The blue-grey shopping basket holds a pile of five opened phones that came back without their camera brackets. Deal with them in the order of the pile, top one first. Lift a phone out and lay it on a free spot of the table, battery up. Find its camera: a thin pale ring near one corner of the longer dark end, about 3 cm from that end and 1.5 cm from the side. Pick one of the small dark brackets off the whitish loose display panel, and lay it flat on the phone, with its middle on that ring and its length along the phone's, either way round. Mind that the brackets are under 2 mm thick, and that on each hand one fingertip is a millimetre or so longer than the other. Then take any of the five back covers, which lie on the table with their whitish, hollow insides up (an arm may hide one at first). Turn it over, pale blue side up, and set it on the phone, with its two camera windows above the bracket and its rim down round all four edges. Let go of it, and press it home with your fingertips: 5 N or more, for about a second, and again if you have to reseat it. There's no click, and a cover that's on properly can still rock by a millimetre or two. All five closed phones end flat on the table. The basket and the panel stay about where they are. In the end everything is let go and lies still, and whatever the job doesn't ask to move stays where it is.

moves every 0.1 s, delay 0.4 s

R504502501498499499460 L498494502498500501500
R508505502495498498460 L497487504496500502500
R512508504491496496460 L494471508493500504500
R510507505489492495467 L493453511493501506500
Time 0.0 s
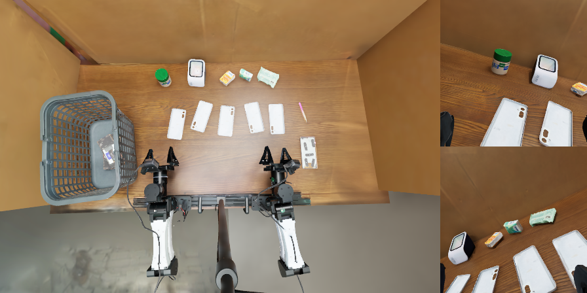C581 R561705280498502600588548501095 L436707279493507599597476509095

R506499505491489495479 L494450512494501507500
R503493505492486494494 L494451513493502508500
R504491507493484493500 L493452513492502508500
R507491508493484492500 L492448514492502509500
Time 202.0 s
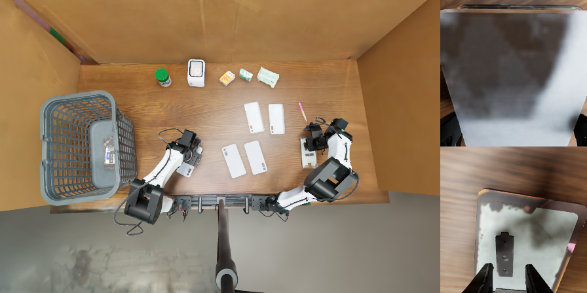C581 R616751288498600502598502518024 L463751273503600498590497457081

L503502501
L503502501
L504503501
L504504502
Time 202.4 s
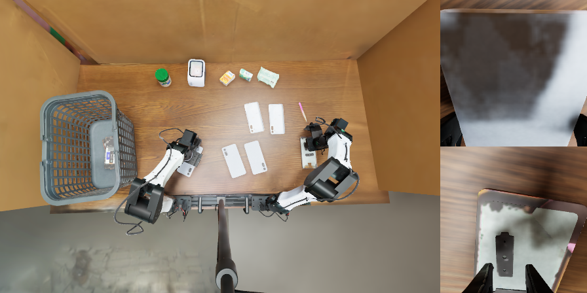C581 R616751288498600502598502518024 L463752274503600500590497457081

L504505502
L504506502
L504506502498500498500
L504506502498500498500
L504504502
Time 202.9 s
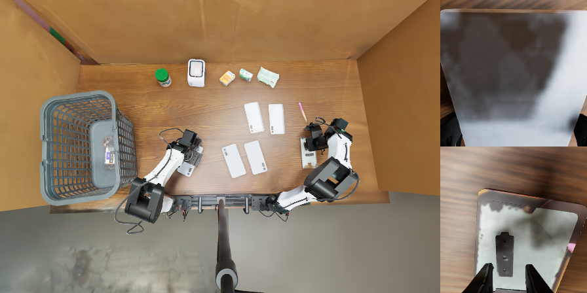C581 R616751288498600502598502518024 L463752274503600500590497457081

L504502502
L504500502
L504500502
L504500502
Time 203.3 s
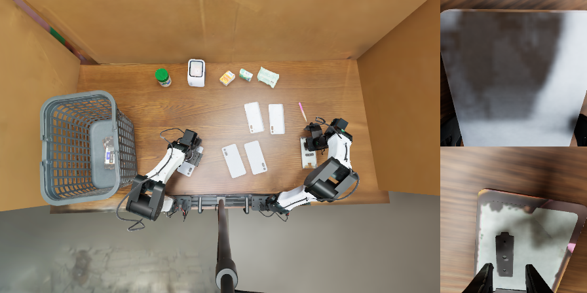C581 R616751288497600502598502518024 L463754274503600499590497457082

L504500502
L504499503
L503498504
L503498503
L502498503
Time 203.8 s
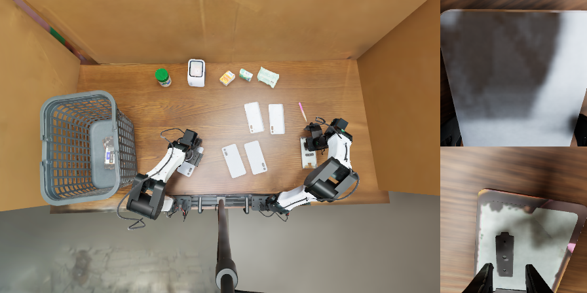C581 R616751288497600502598502518024 L463755274503600498590496457082

L502498502
L501499502
L501499502
hold
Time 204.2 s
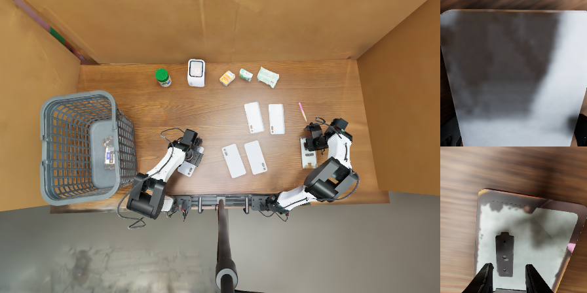C581 R616751288497600502598502518024 L464755274504600498590495457082

hold
hold
hold
L499500501501500500514
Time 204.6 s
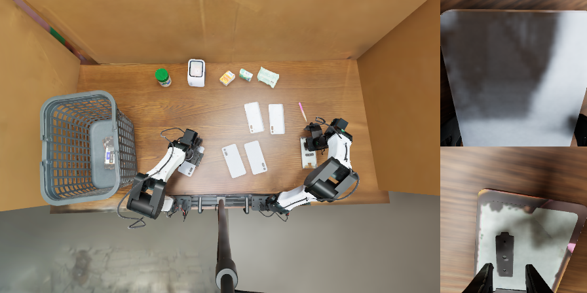C581 R616751288497600502598502518024 L464755274505600498590494457082

L499500500501500500509
hold
L498500498
L498500498
L498500498
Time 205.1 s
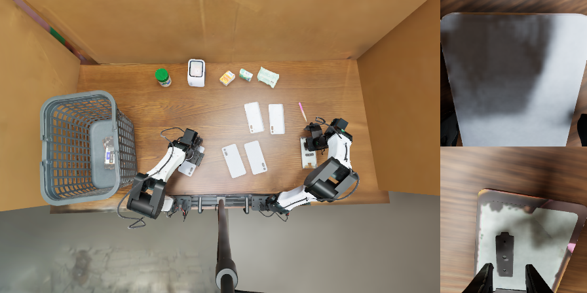C581 R616751288497600502598502518024 L465754275506600498590494457090

L498500498
L500495501502500500500
L501489504504500499500
L500490504504500499500
L500493502
L499497500
L499498499
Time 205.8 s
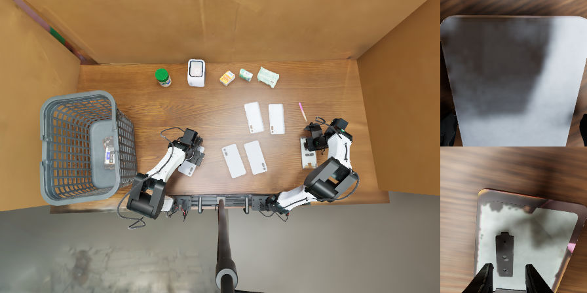C581 R616751288497600502598502518024 L465754275506600499590494457091

L499498499
L499498500
L499498499
hold
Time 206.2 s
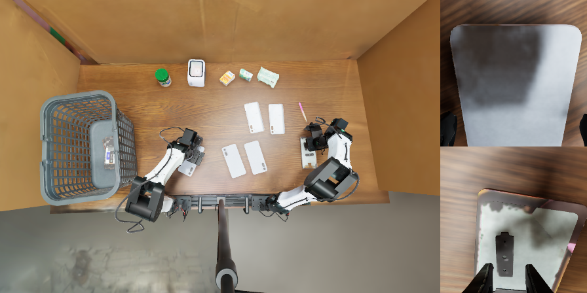C581 R616751288497600502598502518024 L465752276507600502590494456091

hold
hold
hold
hold
L500502499500499503460
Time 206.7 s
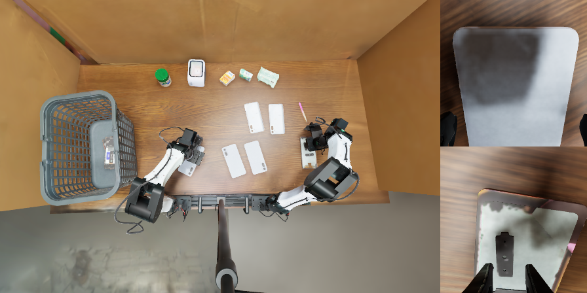C581 R616751288497600502598502518024 L465752276507600503590495456091

L500503499501499506460
L500503499501499506480
L499502499500498504500
L498505498499497503500
L498508497497497503500
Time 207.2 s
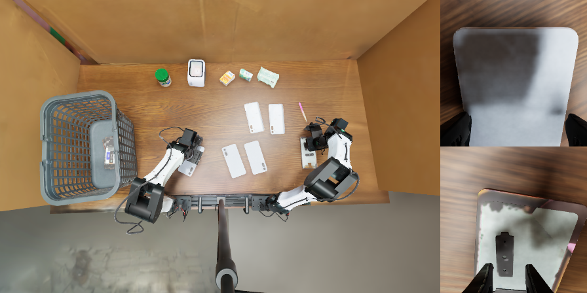C581 R616751288497600502598502518024 L466752276507600503590495456061

L498509496497498503500
L497512495495498503500
L497513494495498503500
L497513494495498503500
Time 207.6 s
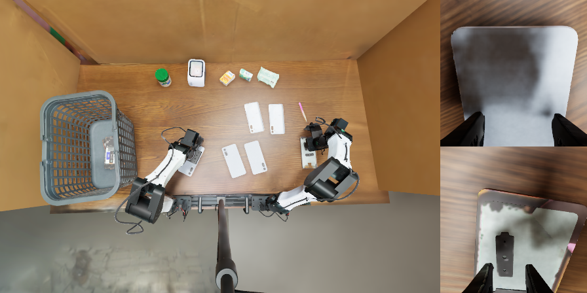C581 R616751288497600502598502518024 L466752276504600504590498455050

L498510495496498503500
L498510495496498503500
L498510495496498503500
L498510496496498503500
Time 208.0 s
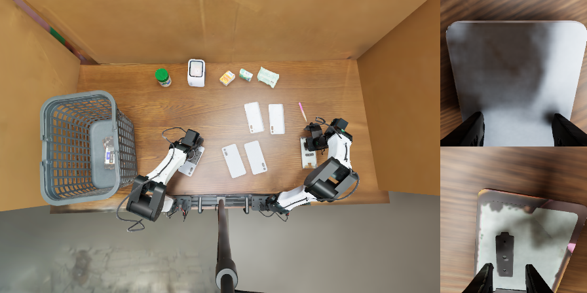C581 R616751288497600502598502518024 L465753276503600502590498456050

L498510496496498503500
L498509496496498503500
L498509494497498502500
L498509494497498502500
L497509494497498502500
L498509494497499502500
L498509494497499502500
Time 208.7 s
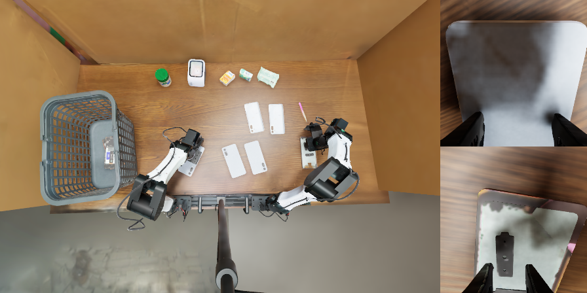C581 R616751288497600502598502518024 L465753276502600501590499456050

L498509494497499501500
L498509494496499501500
L498509494496499501500
L498509494497499501500
L498509494497499501500
L497509494497499501500
L498509494497499501500
L498509494497499501500
L498509494497499501500
L498509494497499501500
L498509494497499501500
L498509494497499501500
L500497499502499499500
L502485505507499497500
L504474510511499495500
L506464515516499493500
L503469508509499496500
L500477500501499499500
L494475496495498503540
L492464501495498503540
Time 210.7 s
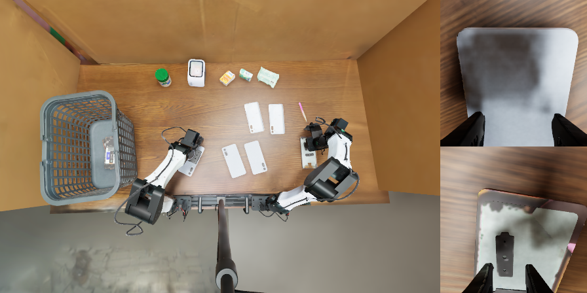C581 R616751288497600502598502518024 L466749277504600507590500456050

L485454511501497503525
L477450518506496502506
L468444525512496502500
L464439529517497501500
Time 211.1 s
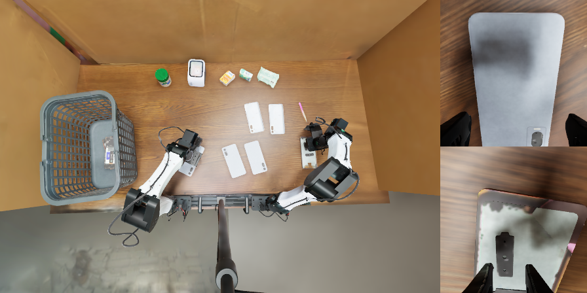C581 R616751288497600502598502518024 L464742274502600503590500456080

L461437530518498502500
L460437528518498503500
L460437528518499503500
L459437526517499503500
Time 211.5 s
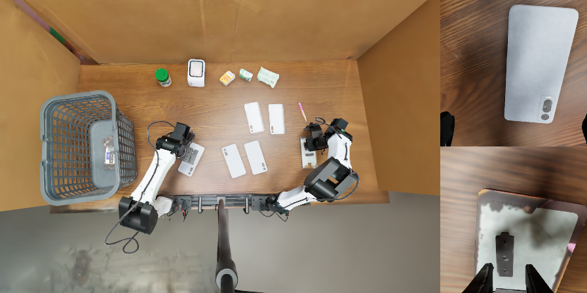C581 R616751288497600502598502518024 L457728277499600503593502463095

L459436524517499504500
L460436523517499504500
L460439521516499504500
L459443520514498504500
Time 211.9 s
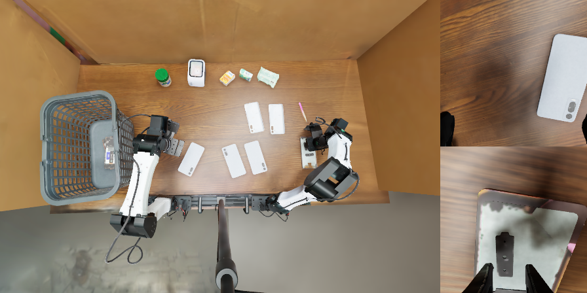C581 R616751288497600502598502518024 L444710286496598518595509470095

L457452515511498504500
L456457511510498504500
L458465505508499504500
L461470501506499503500
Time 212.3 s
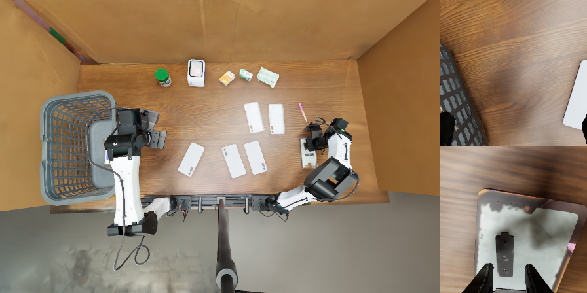C581 R616751288497600502598502518024 L429691293491594534596517478095

L468477499505500503500
L468481497504500503500
L466484493503499503500
L465485492502499504500
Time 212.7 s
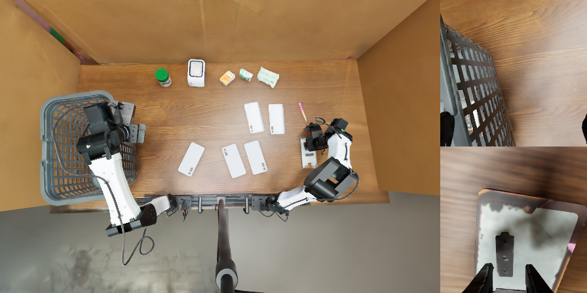C581 R616751288497600502598502518024 L414678296484590540596523487095

L464488490502499504500
L464490488501499504500
L462492485501498504500
L475493491501500503500
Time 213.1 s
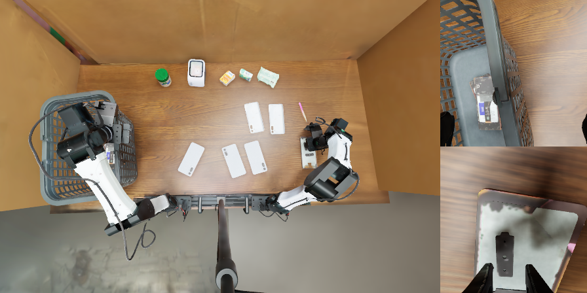C581 R616751288497600502598502518024 L401674294478589540596526493095

L474493491501500503500
L470493490501500504500
L462494486500498505500
L462499486499498504500
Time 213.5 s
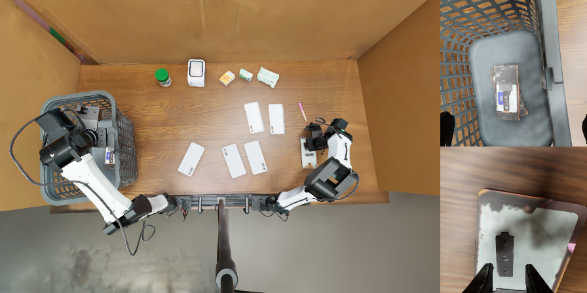C581 R616751288497600502598502518024 L388674289473589537595530499095

L462504487499498503500
L469504491499499503500
L473511493498500501500
L475518493497500500500
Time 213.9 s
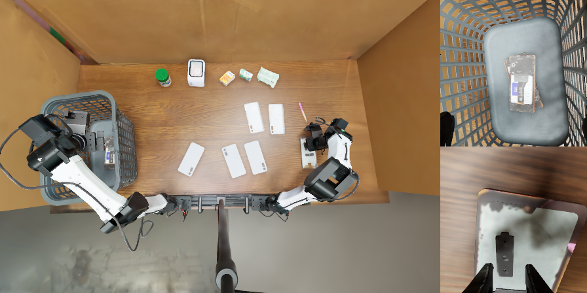C581 R616751288497600502598502518024 L378674284469589533595532503095

L480518494
L487529494496501496500
L491536495495501494500
L491538496494501494500
